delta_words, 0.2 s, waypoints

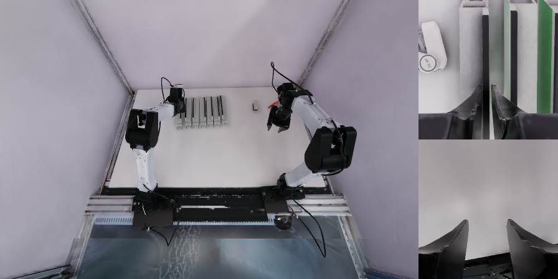R 311 712 463, 7 97 24, 96 0 -28, 45. L -200 797 677, -4 66 75, 100 0 5, 7. Camera 852, -3 87 49, 100 3 0

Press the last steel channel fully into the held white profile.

R down 1 tipaway 0 open 1 L right 1 down 5 away 7 tipaway 1 ccw 1 close 7
